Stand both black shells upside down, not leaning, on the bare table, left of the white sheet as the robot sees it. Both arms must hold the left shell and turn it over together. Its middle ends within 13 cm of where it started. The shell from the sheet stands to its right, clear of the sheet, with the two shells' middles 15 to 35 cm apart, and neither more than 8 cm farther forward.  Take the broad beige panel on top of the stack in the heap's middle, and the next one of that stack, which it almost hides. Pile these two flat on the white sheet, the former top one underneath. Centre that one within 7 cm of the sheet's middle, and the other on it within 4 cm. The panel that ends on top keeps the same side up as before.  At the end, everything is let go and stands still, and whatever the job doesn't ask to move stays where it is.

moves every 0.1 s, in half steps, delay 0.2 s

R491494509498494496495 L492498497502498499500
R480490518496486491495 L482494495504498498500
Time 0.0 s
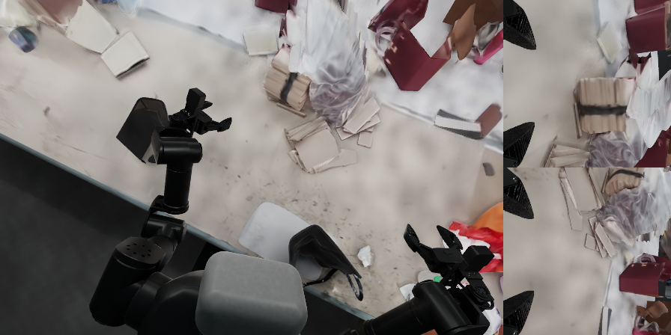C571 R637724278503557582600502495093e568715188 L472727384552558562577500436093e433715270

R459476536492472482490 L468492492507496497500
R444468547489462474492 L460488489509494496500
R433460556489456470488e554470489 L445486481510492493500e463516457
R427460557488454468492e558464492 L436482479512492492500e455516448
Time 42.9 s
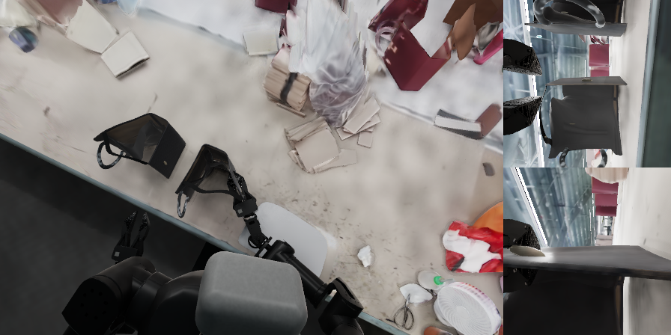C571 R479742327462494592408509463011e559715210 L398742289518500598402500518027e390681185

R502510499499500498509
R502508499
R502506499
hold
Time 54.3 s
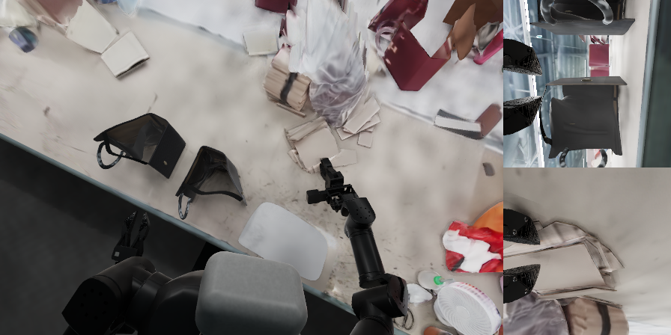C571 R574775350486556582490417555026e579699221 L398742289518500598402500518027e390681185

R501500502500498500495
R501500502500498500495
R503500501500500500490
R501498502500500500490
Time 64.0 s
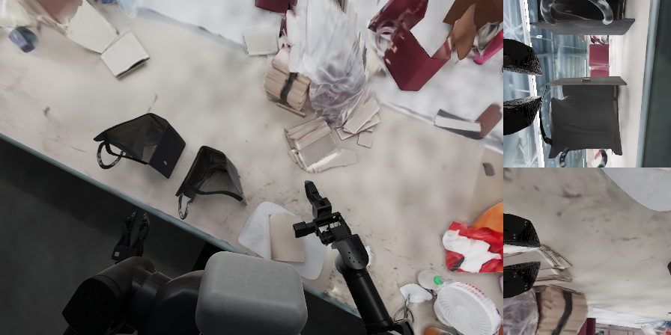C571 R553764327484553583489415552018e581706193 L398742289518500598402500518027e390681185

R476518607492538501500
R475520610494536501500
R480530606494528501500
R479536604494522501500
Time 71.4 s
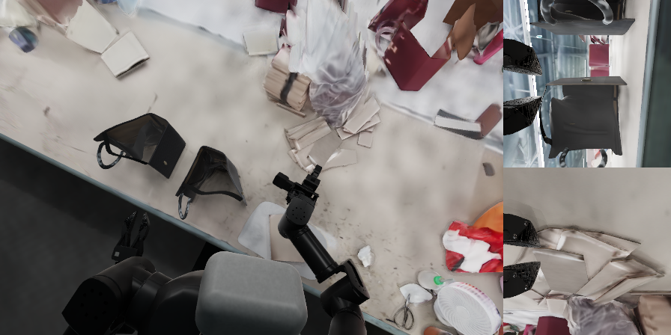C571 R570774341542558570529419550018e561709222 L398742289518500598402500518027e390681185

R515504493
R509502496
R500504500e511494504
R498506501e509494505
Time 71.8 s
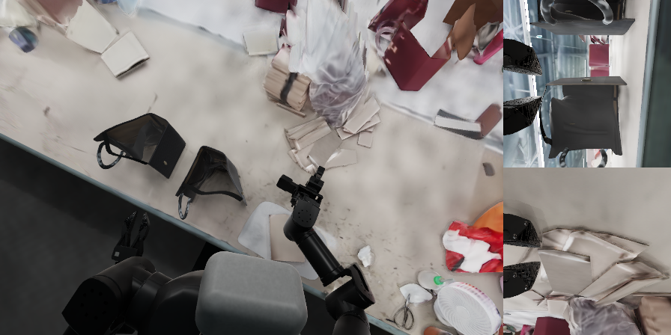C571 R573775340540558571529419551018e564709221 L398742289518500598402500518027e390681185

R501504502
R503506501
R500506500
R496504502
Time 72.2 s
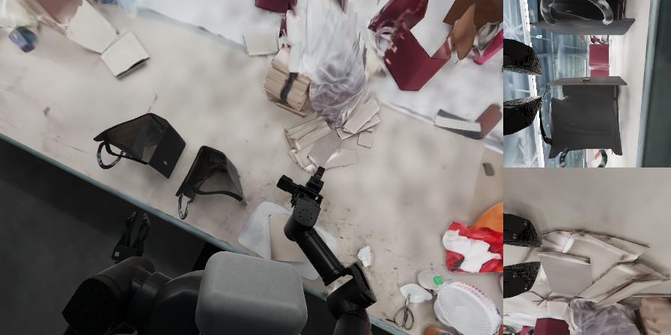C571 R573776340540558571529419551018e564708221 L398742289518500598402500518027e390681185

R496504500
R497506499
R497508499
R498506501
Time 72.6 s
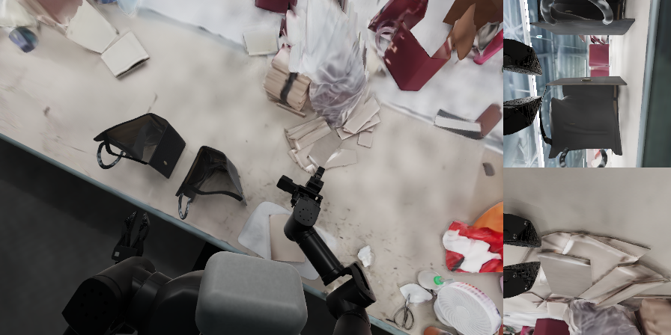C571 R572776340540558571528419551019e564708221 L398742289518500598402500518027e390681185

R498506501
R500506500
R499506498e508494503
R500500500
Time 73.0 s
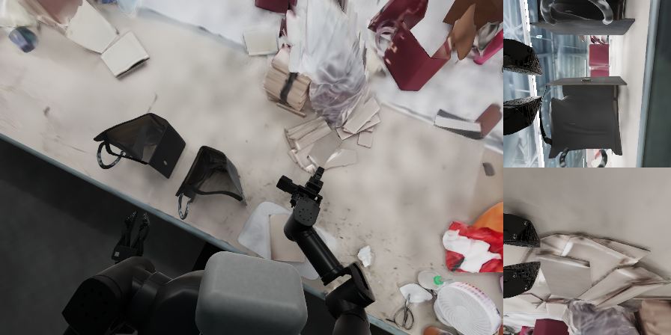C571 R572777341540558571528418550019e564708221 L398742289518500598402500518027e390681185

R500500500500500500500
hold
hold
hold
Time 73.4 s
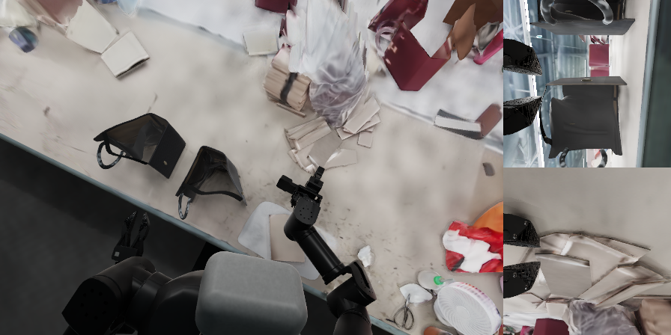C571 R572777341540557571528418550019e564708222 L398742289518500598402500518027e390681185

hold
R502500504498500501500
R503498507496498502500
R503498507
R506498508
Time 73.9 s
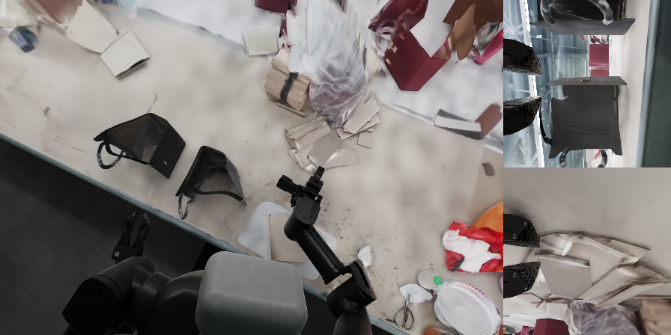C571 R572777341539559571529419551019e564707222 L398742289518500598402500518027e390681185

R507500510
R506500508
R505500506
R502500505
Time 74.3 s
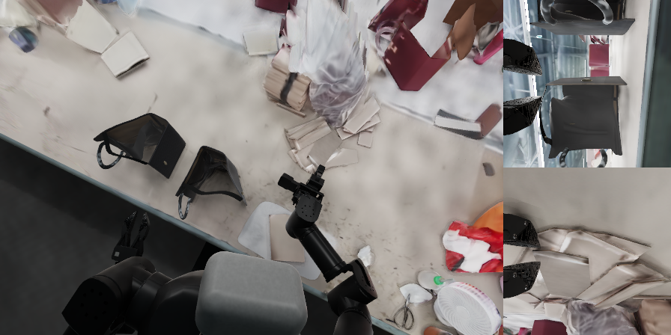C571 R573777343539559571529419551019e565707224 L398742289518500598402500518027e390681185

R502498504500500500482
R501498502500500500482
R501498502500500500488
R501500502500500500493
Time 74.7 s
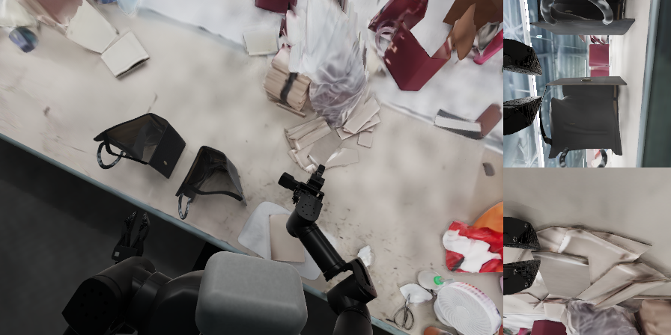C571 R574777343539559571529419551009e564706224 L398742289518500598402500518027e390681185

R501500502500500500493
R500500500500500500493
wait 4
R500496496508500494493
R501492493517500490493
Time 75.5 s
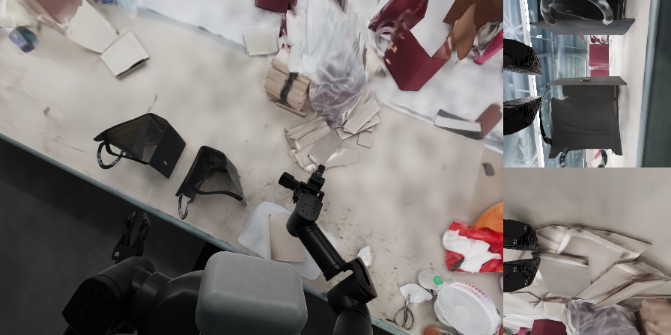C571 R574777344539559571529419551009e564707223 L398742289518500598402500518027e390681185

R499494478521500488493
R502492471523500488494
R504492454523500488494
R505492443525500487495
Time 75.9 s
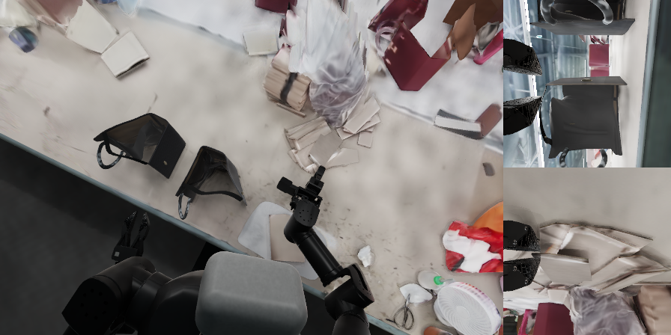C571 R574774341544544579521410538006e563710218 L398742289518500598402500518027e390681185

R506490431519500489496
R508490424514500492497
R505490447511500495497
R497488460
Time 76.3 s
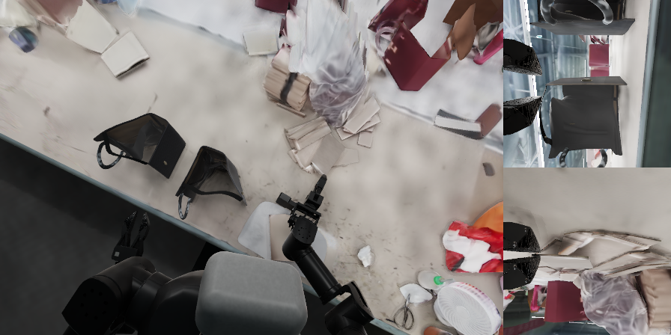C571 R576771329547528584514404524004e564714206 L398742289518500598402500518027e390681185

R492476462500496500498
R485472447500488500498
R478474436500484500498
R474480428498482501498
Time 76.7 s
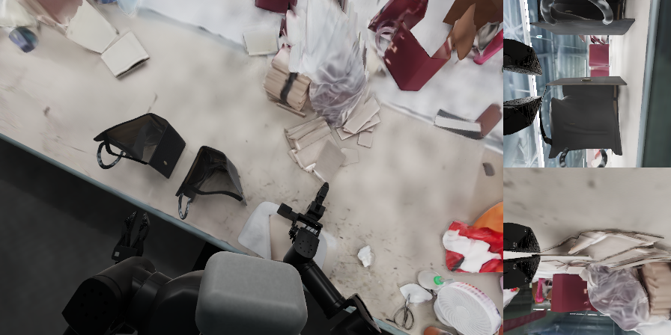C571 R575766321544526586512403523003e569713196 L398742289518500598402500518027e390681185

R480490456498488501499
R483490457500488500499
R477484444502482499499
R476484427499478498499
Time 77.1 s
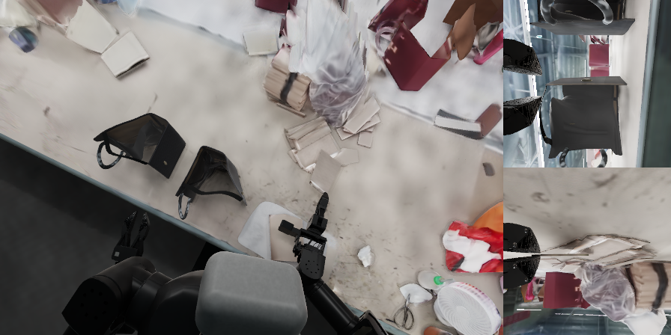C571 R571763310536526590510404524003e578709185 L398742289518500598402500518027e390681185

R484492455499486498499
R481490458500486500499
R475486445503480501499
R476488427500476500499
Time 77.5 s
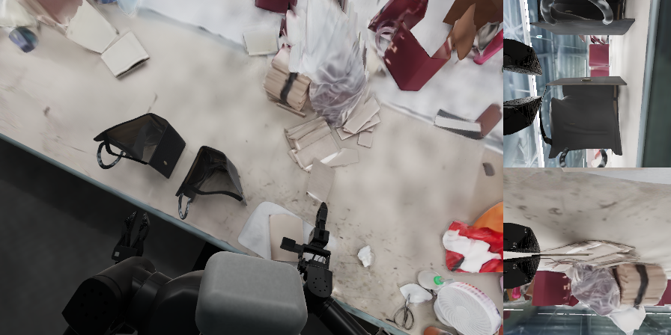C571 R567761300525526593507404525003e585702175 L398742289518500598402500518027e390681185

R485496452497486499499
R484496455500486500499
R475490443503478501499
R475496426499476498499
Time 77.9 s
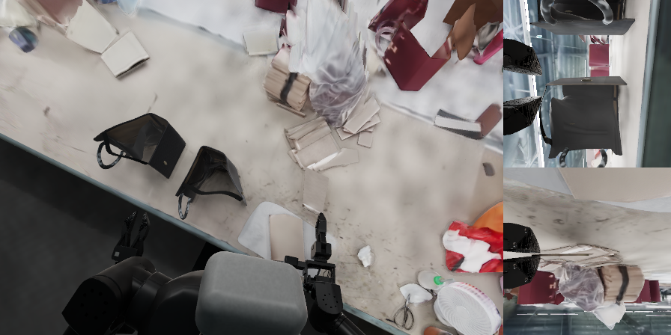C571 R563759289512526596504403525003e591694168 L398742289518500598402500518027e390681185

R486498454497486499499e514466472
R480498456500484500499
R477494444502478499499
R478502427499476498499
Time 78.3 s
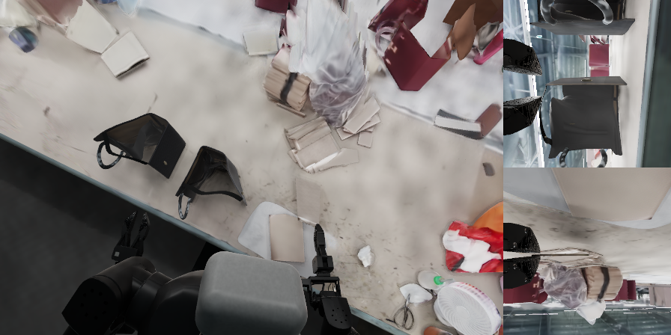C571 R559758279499526597500403526003e595685162 L398742289518500598402500518027e390681185

R486502454498486501499
R484504455500486500499
R475502443502480499499
R475512426497476499499
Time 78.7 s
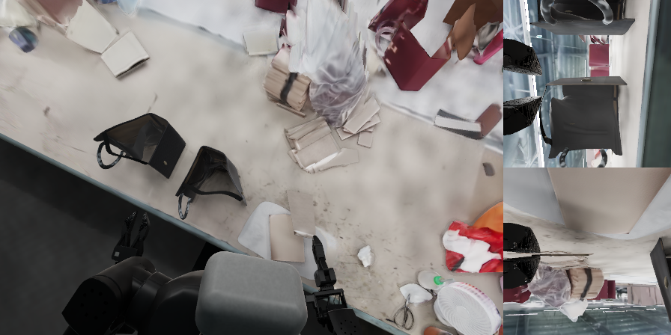C571 R555758268487525596497403525003e599677159 L398742289518500598402500518027e390681185

R486508454497484499499
R488518459499488498499
R478526451502486499499
R478536442500486500499
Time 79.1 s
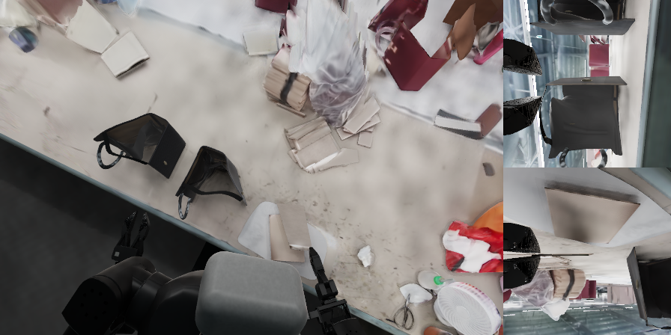C571 R552759258475526593493403525003e600673158 L398742289518500598402500518027e390681185

R484524459498490501499
R494526481
R499532492
R499532494
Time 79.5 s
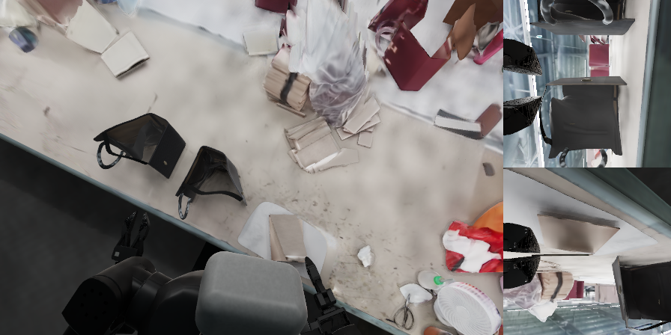C571 R549765250469526591492403524003e599674157 L398742289518500598402500518027e390681185

R499526494
R500522496
R500522496
R500514496
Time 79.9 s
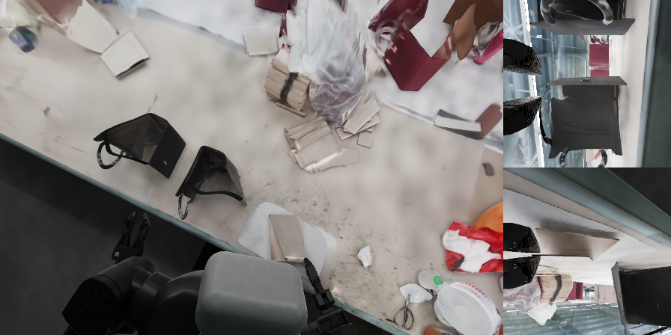C571 R549770249469526591492403524003e598678158 L398742289518500598402500518027e390681185

R500514496
R500516496
R500514496
R498504496500498500514
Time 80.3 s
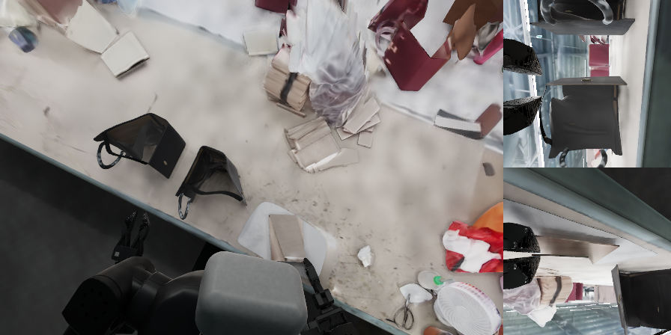C571 R549772249469526591492403524004e597679158 L398742289518500598402500518027e390681185

R499496498500498500512
R500494500500500500509
R498494501
hold
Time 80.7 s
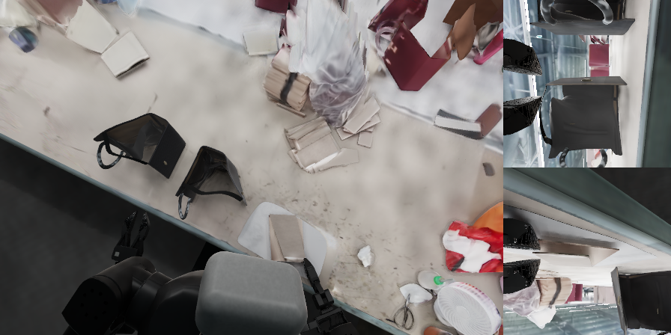C571 R549772249468526591492403525013e597680158 L398742289518500598402500518027e390681185

hold
hold
R503498488
R507496477
R514496454
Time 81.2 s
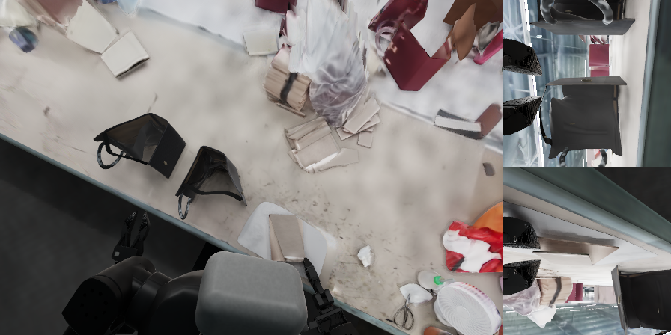C571 R549772248468526591492403525014e597678157 L398742289518500598402500518027e390681185

R519498439
R526480440492500497500
R531458453487500495500
R526438466489498496500
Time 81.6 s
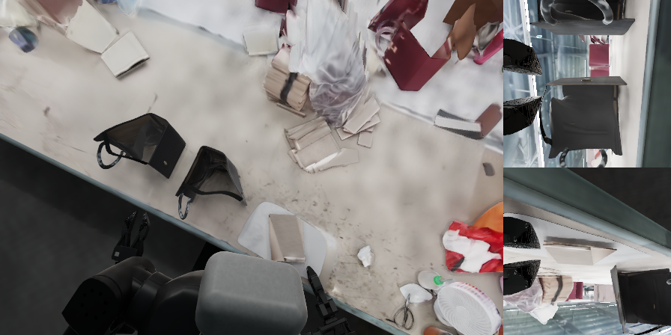C571 R553770238469528591491404526014e599671156 L398742289518500598402500518027e390681185

R521434469490498498500
R511460482495500498500
R501488493
R495500498
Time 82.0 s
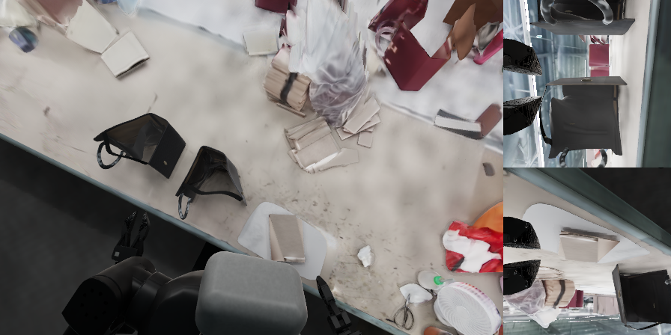C571 R558759233469534589488406532014e604658156 L398742289518500598402500518027e390681185

hold
hold
hold
hold
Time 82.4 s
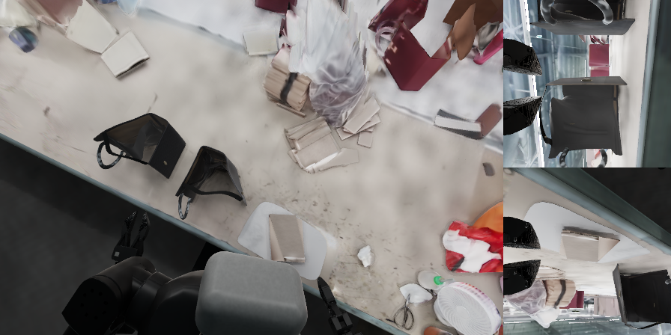C571 R558759233469534589488406532014e604656156 L398742289518500598402500518027e390681185

hold
hold
hold
hold
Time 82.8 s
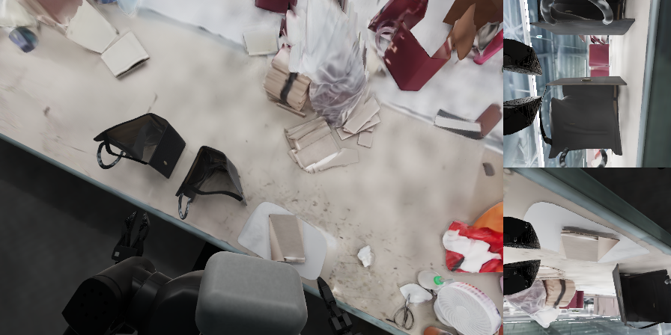C571 R558759233469534589488406532014e604656156 L398742289518500598402500518027e390681185

hold
hold
hold
hold
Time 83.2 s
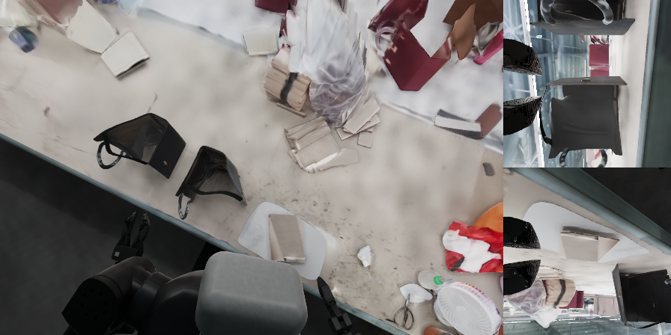C571 R558759233469534589488406532014e604656156 L398742289518500598402500518027e390681185

hold
hold
hold
hold
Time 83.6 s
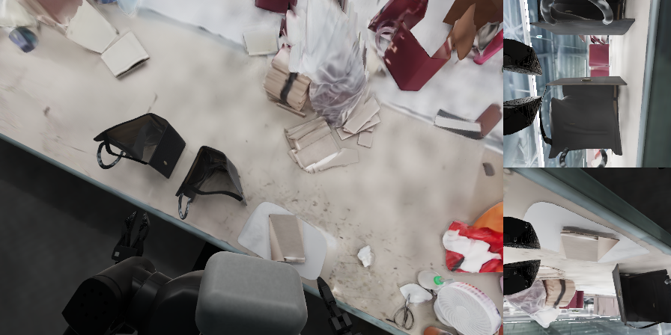C571 R558759233469534589488406532014e604656156 L398742289518500598402500518027e390681185

done
